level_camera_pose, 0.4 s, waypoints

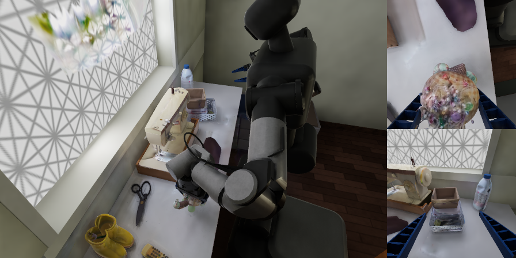R 249 638 1205, -96 27 0, -1 -1 100, 101. L 0 822 506, 8 98 16, 89 0 -45, 74. Camera 901, 0 66 75, 100 0 0
R562660551404527500499499600101 L500706376508598516589500455074

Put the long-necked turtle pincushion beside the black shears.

L500703376507599515589500454034
